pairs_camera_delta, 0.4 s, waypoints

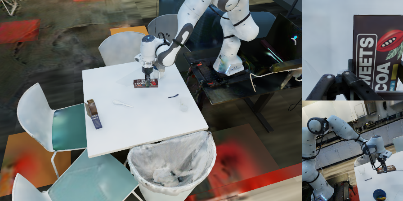R -25 -118 1309, -2 64 77, 7 77 -64, 64. Camera 1058, 0 -64 -77

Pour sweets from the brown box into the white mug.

position x=-18 y=+62 z=+33 rotation rx=+0.4 ry=+2.3 rz=+0.8 grip=-40
